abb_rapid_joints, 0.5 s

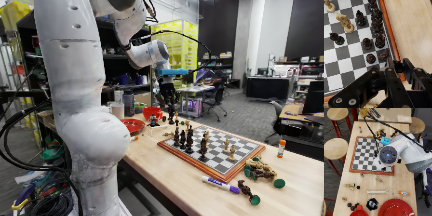R joints 3 -4 26 -121 -18 98 -40, 420 144 193, -13 -46 -88, -96 27 0, 16. Camera -103 -384 399, 64 73 -26, 75 -66 0
MoveAbsJ [3.0,-4.0,26.1,-120.9,-17.6,97.5,-39.9], vmax, fine, tool0;
g_MoveTo 16.1;

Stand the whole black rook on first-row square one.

MoveAbsJ [3.0,-1.1,26.3,-123.9,-19.0,102.5,-37.3], vmax, fine, tool0;
g_MoveTo 0.0;
